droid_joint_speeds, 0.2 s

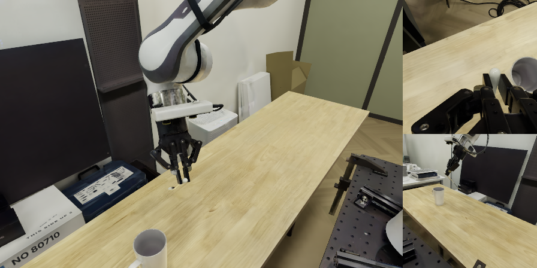R joints -11 37 21 -106 9 116 33, 507 160 269, -45 28 -84, 49 87 3, 13. Camera 174 546 707, 50 -69 -52, -81 -58 0

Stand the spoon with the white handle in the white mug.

[0.05, 0.16, 0.11, 0.23, 0.21, -0.27, 0.15, 1.00]
